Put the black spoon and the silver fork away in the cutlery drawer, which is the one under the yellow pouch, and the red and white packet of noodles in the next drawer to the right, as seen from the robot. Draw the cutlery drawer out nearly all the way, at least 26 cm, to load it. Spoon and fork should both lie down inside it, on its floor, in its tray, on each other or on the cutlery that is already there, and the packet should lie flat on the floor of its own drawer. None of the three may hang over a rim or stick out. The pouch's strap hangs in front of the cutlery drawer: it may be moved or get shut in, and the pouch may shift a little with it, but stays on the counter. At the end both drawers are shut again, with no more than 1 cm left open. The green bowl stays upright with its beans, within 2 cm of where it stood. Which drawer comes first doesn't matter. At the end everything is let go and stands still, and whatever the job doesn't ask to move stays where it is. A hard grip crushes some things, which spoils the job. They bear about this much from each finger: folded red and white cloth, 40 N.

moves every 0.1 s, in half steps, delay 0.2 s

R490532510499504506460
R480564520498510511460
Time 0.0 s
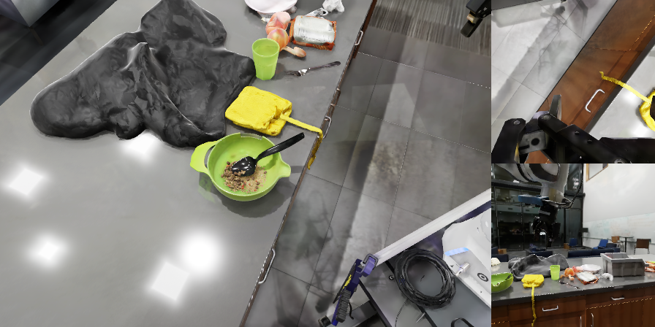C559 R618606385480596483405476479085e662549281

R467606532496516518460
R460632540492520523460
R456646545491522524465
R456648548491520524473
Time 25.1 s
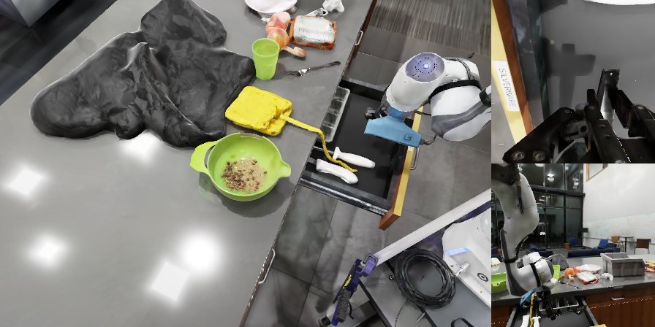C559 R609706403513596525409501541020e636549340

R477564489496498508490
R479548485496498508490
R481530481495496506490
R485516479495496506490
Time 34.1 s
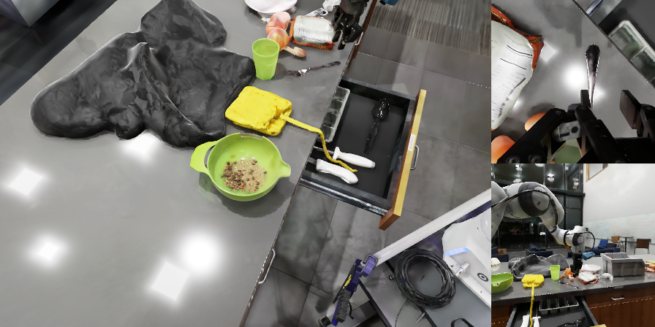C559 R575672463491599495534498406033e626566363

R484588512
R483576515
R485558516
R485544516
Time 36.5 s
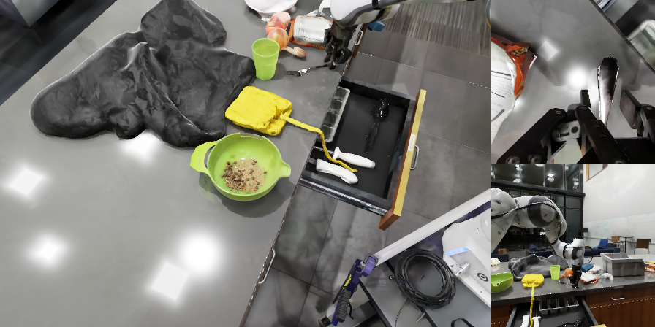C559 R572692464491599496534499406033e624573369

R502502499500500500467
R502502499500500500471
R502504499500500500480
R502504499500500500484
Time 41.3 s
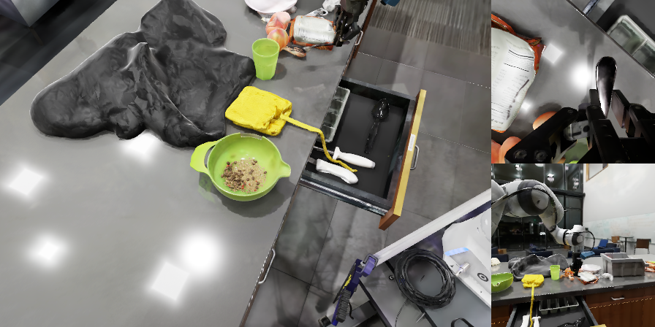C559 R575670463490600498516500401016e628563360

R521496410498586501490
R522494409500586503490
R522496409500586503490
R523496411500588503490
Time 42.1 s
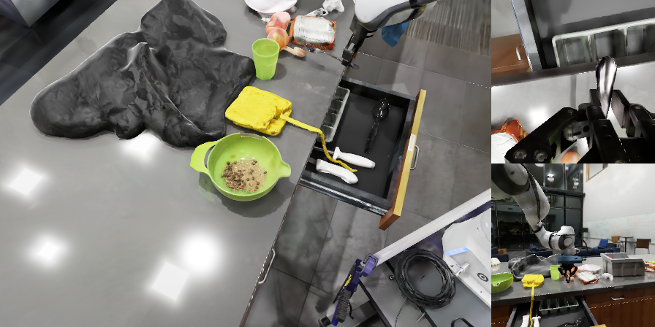C559 R580672442492600506435499424016e630551343

R528502417500586500490
R527506418500586500490
R526510421502584499490
R526520424502584499490
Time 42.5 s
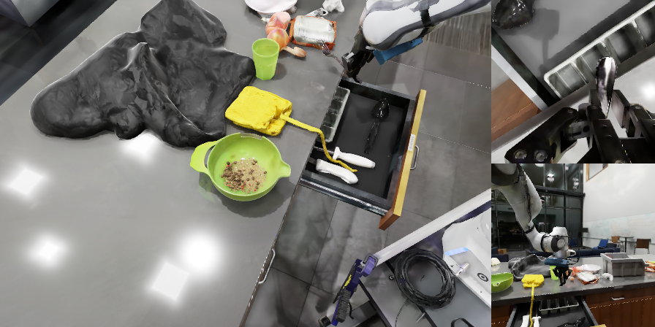C559 R583673431495600508409499458016e632548336

R524526425501586502490
R525544427501586502490
R527558428501586502490
R525592437500576500490
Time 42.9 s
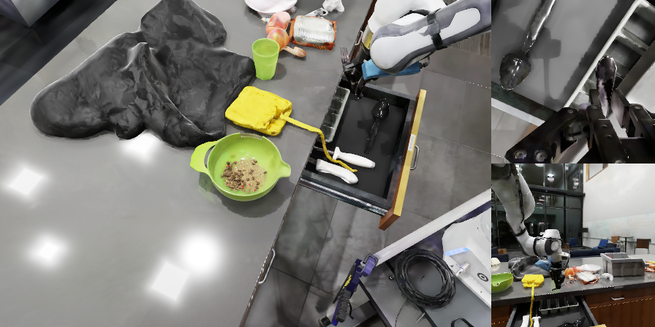C559 R586678420499600510400499501016e634546331

R524620445500568500490
R516644468500546500490
R512660489499528498490
R505650504499514498490
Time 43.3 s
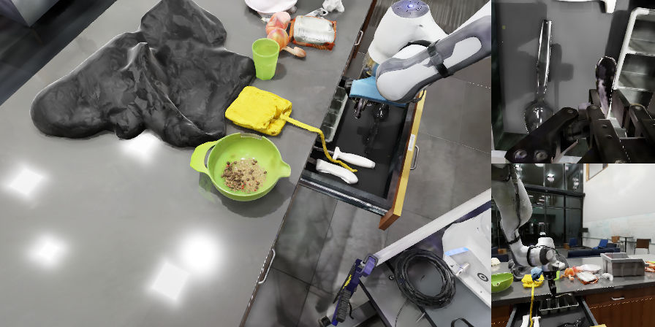C559 R590692411502599510406498535016e631548335

R502636513498508497490
R499606518
R497584522
R497562522
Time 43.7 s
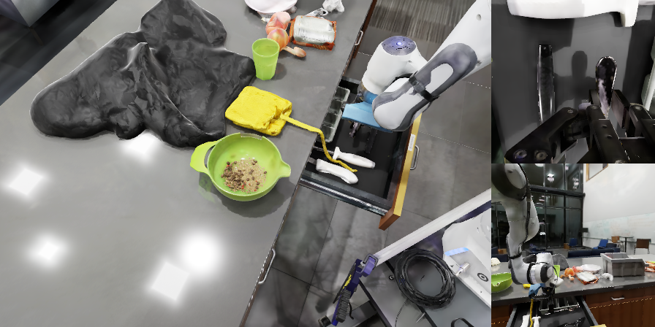C559 R591711409502600509408498540016e624555346

R498550521
R499534518
R500522517
R499512516
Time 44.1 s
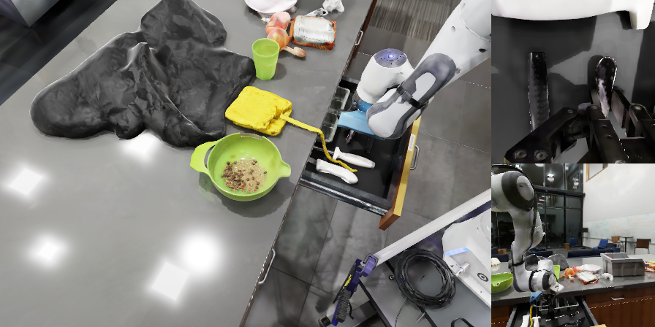C559 R591718410502600509409498541016e620560352

R501508514
R502508513
R501508512
R502508509
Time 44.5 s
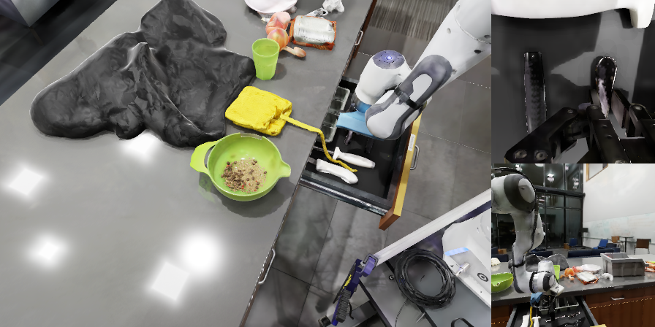C559 R590719410502600509409498541016e619561353

R500508507
R502506503
hold
hold
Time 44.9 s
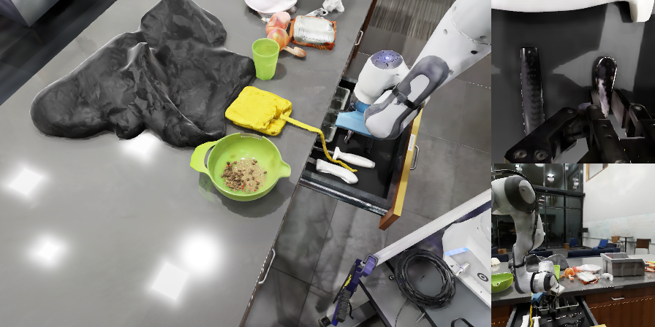C559 R590720412503599510409499541016e618562354

hold
R500496497
R500496497
R500496497
R500496497
R500496497
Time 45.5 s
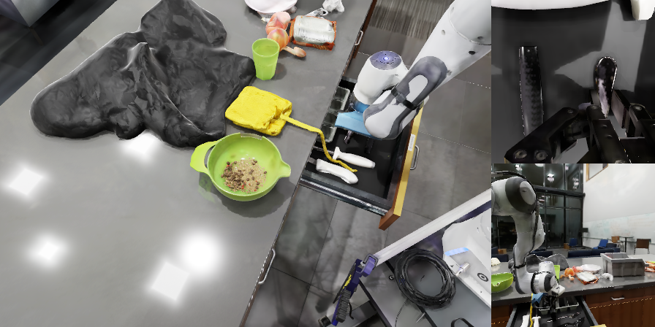C559 R591720412504599510409499541016e617562354

R499496498
R499496498
R499496498
R499496498
R499496498
R499496498
R500496497
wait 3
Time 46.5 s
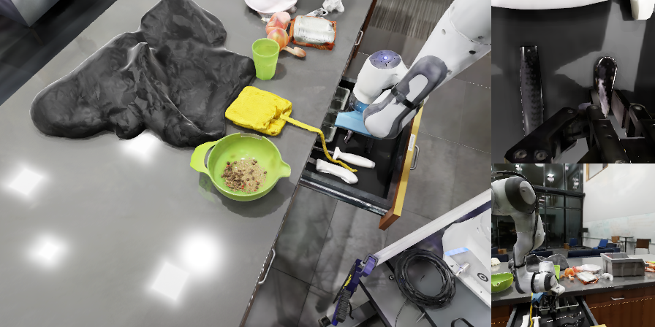C559 R591720412504599509409500541016e617562354

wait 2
R502486496498500501516
R505472496497500502516
R508444497495500504516
R515420497492500506509
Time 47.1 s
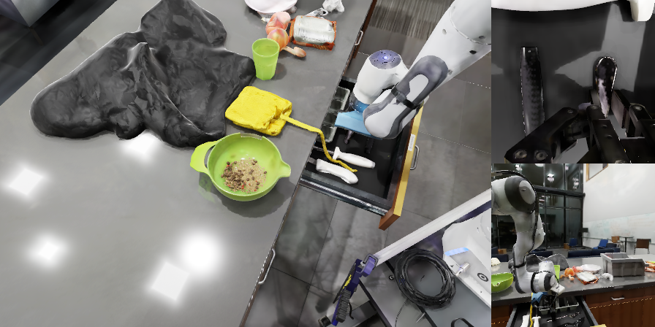C559 R590719411504600509409500541024e619560353

R528382494489500508500
R540356490487498510500
R582366487491498512500
R619386482495496514500
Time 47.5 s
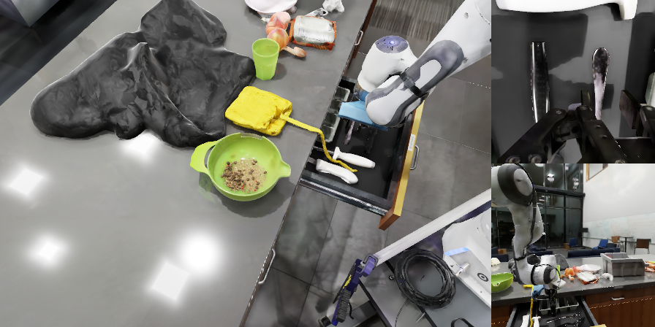C559 R592707411502600504409500542033e627554346

R652432477499496516500
R669468477502496516500
R676490479505498514500
R675500488508498514500
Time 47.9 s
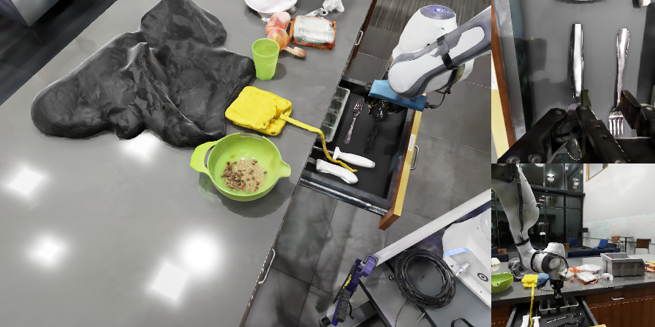C559 R610692410495600501409495542033e638546333

R672500494511498514500
R673500499513498515500
R657526504512498513500
R639554507513498510500
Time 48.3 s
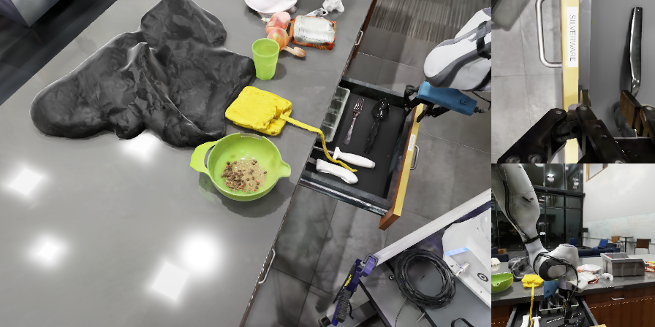C559 R636693406488599501410488542033e644544328

R590582511511498504500
R553604515507498500500
R521602522504498495500
R504590532504498495500
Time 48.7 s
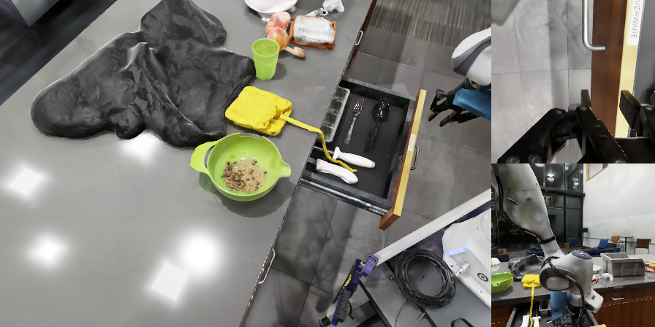C559 R650698405480598506411479541033e646545332

R499566538504498495500
R499546538
R500530537506500498500
R495522536507502500500
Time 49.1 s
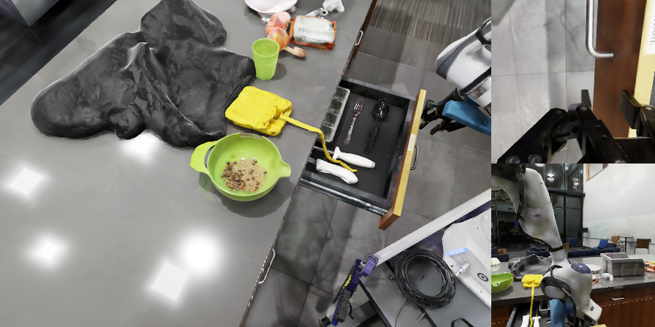C559 R647707406480598506411479540033e644549342

R487518540507502500500
R479518543507502500500
R455518553509500506500
R432520563510500510500
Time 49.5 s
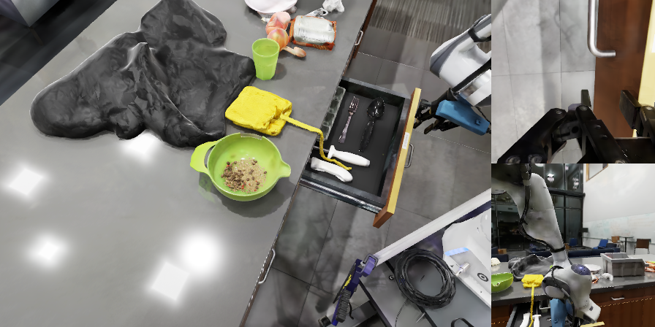C559 R642708408477597507411477540033e643550345

R400522576513500520500
R374524588513498530500
R355524597514496539500
R346526601514496547500e491556586
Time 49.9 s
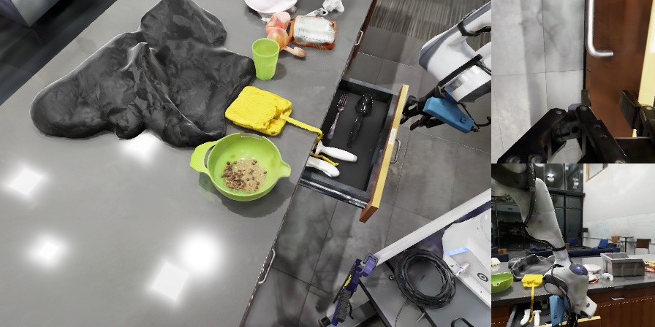C559 R629709414469594511414467539033e642552349

R347528603513496548500e492564590
R350532603513496548500
R370536593512496540500
R386540584511498534500
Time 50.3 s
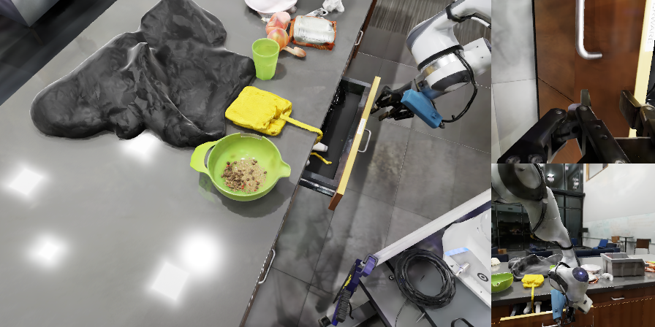C559 R605708425446583514424445533033e640557356

R411542571509500528500
R432542560508502521500
R455540550506504515500
R469540543506504511500
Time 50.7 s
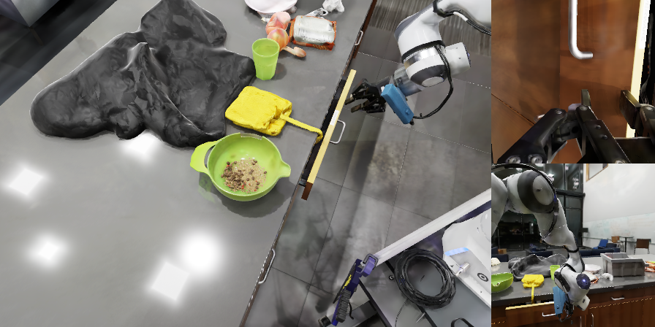C559 R586709433431571515434430528033e639564364

R480536537504504509500
R483534535504504509500
R487534532503504508500
R488534531502506506500
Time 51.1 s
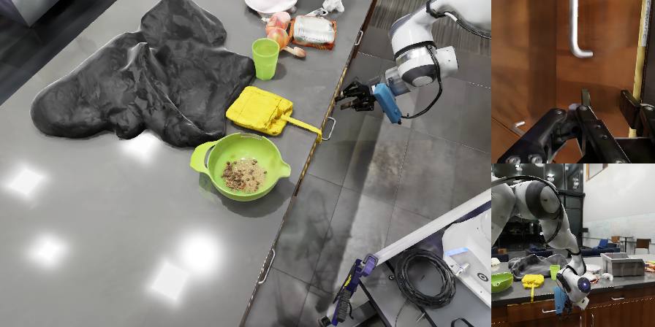C559 R581710436427567515438426526033e639567368

R490534530504506505500
R487532530504506505500
R490530527504506505500
R492528526502506503500
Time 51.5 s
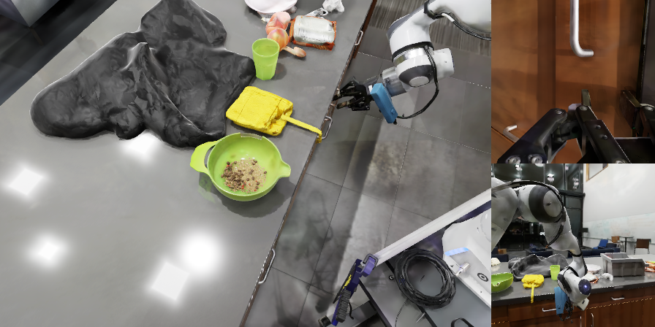C559 R579710438425565515440424526033e639569369

R492526526502506503500
R493526525502506503500
R495524524503506500500
R495524524503506500500
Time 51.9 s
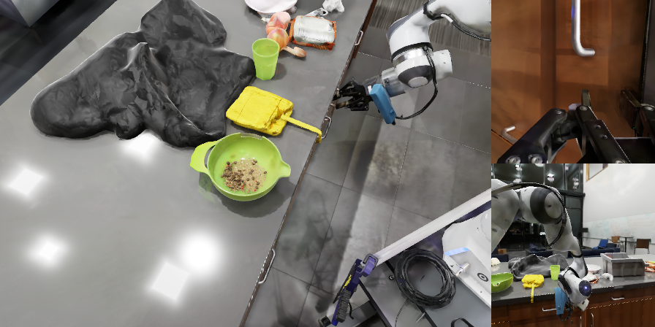C559 R578711438425564515441424526033e639570370

R495524524503506500500
R495524524503506500500
R495524524503506500500
R530516517503506500500
R566508511503506500500
R605500537506510501500
R639496557509514498500
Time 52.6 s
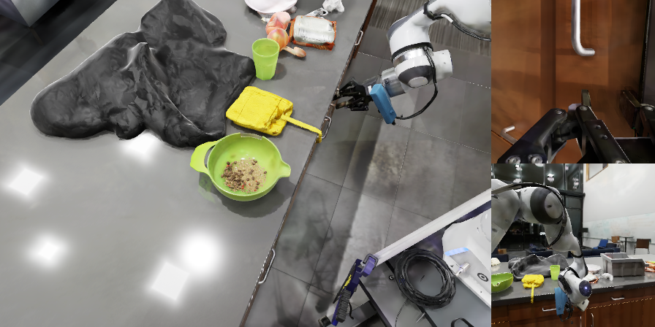C559 R579711439424563516442423526033e641570370

R638500592514520495500
R621508620517522493500
R596516640518524491500
R580526652518526491500
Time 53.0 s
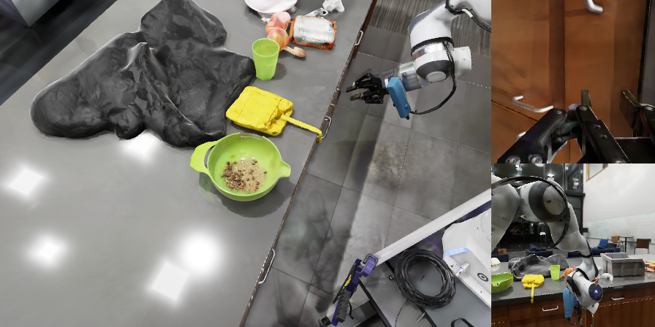C559 R596707450425561525444421526033e646569370

R579540661517528493500
R584552664517530490500
R590558669517530490500
R593560670517532490500
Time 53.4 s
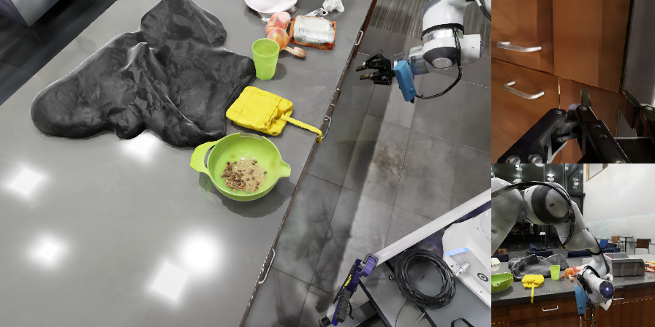C559 R605702471428558539447419524033e648573373

R594562672517532490500e500612567
R597562672519532489500e498620564
R596564670518532487500
R593564670517532485500
